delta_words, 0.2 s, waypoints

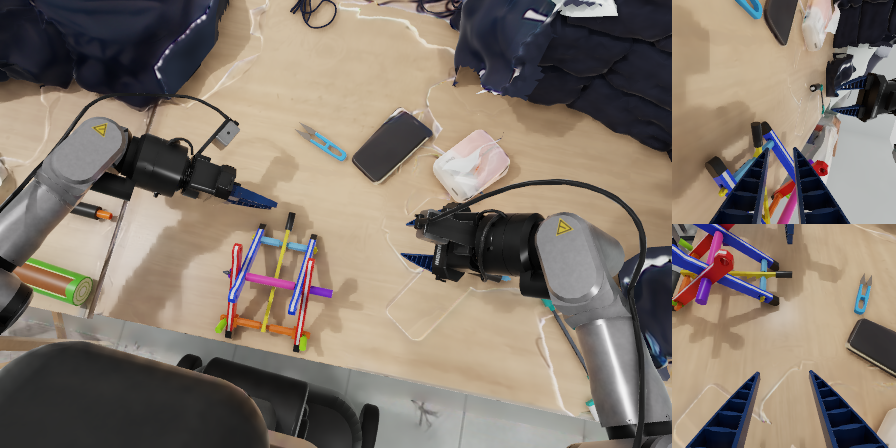R 128 799 153, -65 74 17, 20 -5 98, 48. L -122 818 220, 87 46 -18, 45 -89 -12, 23. Camera 911, 0 98 22, 100 0 0

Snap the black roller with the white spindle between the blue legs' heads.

R right 52 down 19 near 9 tipaway 3 cw 3 tipright 1 open 1 L right 0 close 1
